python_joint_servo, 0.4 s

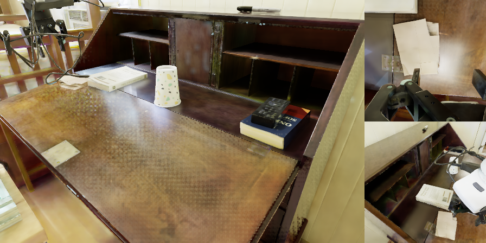R joints 4 -9 30 -152 2 150 -64, 374 243 123, 10 2 -99, -99 -12 -10, 73. Camera 66 -669 302, 65 59 -48, 68 -74 0
arm.servo_j([0.076, -0.151, 0.526, -2.646, 0.030, 2.618, -1.121])
arm.gripper.move(0.073)

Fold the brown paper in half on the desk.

arm.servo_j([0.087, -0.167, 0.521, -2.650, 0.065, 2.592, -1.162])
arm.gripper.move(0.080)
